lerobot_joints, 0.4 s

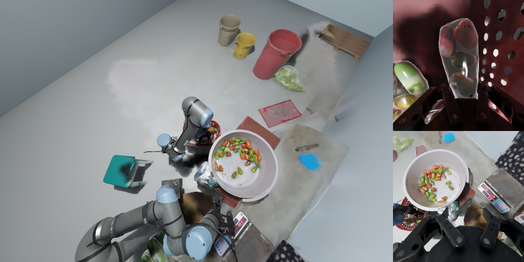R joints -73 -54 -113 -77 83 14, 371 -268 904, 45 -1 -89, 0 -100 0, 88. L joints -51 -134 -138 -18 87 54, 310 270 295, -24 -26 -94, -21 -92 31, 61. Camera 256 -32 1633, 2 30 -95, 100 -9 0
{"right_j1.pos": -73.3, "right_j2.pos": -54.4, "right_j3.pos": -112.7, "right_j4.pos": -77.5, "right_j5.pos": 82.6, "right_j6.pos": 14.4, "right_grip.pos": 100, "left_j1.pos": -50.6, "left_j2.pos": -134.4, "left_j3.pos": -138.0, "left_j4.pos": -17.9, "left_j5.pos": 86.9, "left_j6.pos": 53.7, "left_grip.pos": 69}

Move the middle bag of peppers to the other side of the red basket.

{"right_j1.pos": -73.3, "right_j2.pos": -54.4, "right_j3.pos": -112.7, "right_j4.pos": -77.5, "right_j5.pos": 82.6, "right_j6.pos": 14.4, "right_grip.pos": 100, "left_j1.pos": -50.6, "left_j2.pos": -132.1, "left_j3.pos": -138.4, "left_j4.pos": -19.9, "left_j5.pos": 86.7, "left_j6.pos": 53.3, "left_grip.pos": 24}
